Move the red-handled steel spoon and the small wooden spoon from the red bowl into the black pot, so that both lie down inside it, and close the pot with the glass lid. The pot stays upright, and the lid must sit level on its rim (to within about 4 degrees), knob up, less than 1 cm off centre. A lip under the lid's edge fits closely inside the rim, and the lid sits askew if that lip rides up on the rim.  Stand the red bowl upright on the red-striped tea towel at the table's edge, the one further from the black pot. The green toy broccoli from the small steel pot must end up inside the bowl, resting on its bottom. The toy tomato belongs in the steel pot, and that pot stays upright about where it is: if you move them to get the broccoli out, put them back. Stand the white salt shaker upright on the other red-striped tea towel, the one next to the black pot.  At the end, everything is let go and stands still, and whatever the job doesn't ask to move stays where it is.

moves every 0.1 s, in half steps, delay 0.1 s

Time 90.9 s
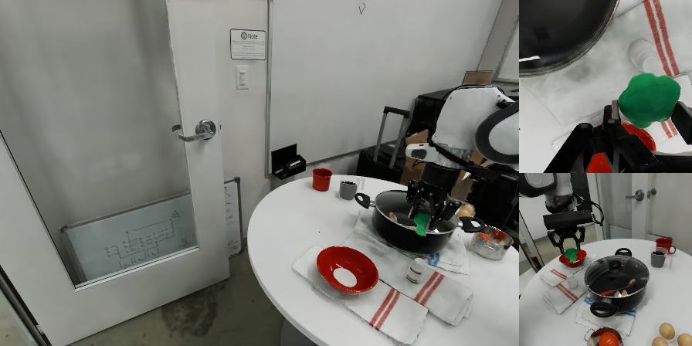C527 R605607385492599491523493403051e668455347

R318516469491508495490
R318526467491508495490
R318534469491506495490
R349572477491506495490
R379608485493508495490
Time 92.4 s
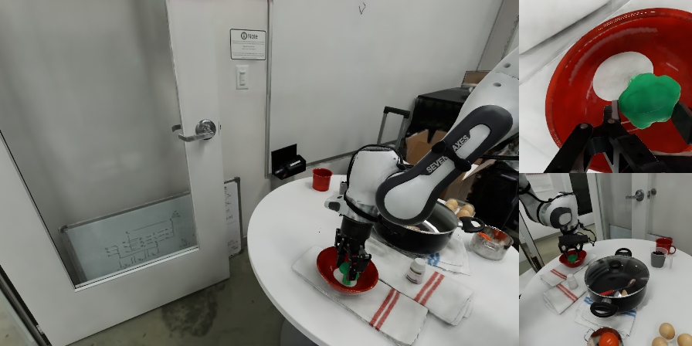C527 R559640374490598481519483403051e641496350

R500512512507498495490
R501514510507498495490
R501512506507498495490
R501510504505500495490
R500506502
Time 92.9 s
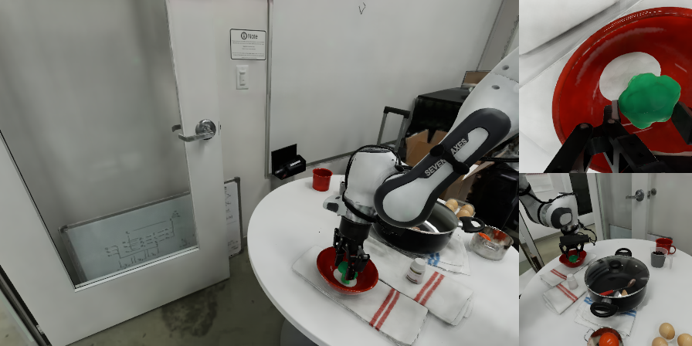C527 R559641375491598484521486403051e640497349

hold
R504502501
R504502501
R504502501
R504502501498500500527
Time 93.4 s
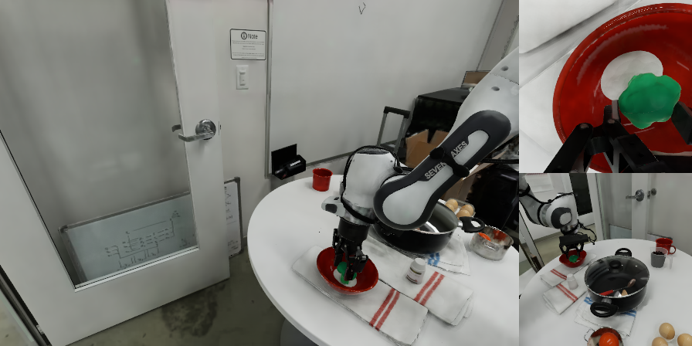C527 R559641376492599485520487403051e639497348

R504502501498500500527
R504502501498500500527
R502500500498500500520
R500496498498500500511
R498494498
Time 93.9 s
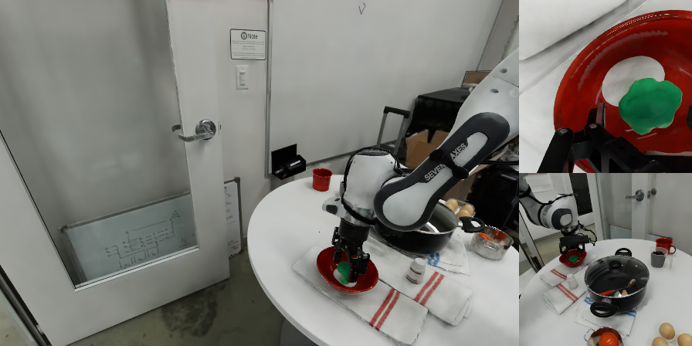C527 R560642376492599485519487403076e639498348

R497494496
R497494496
R499494494
R499494494
R501496496
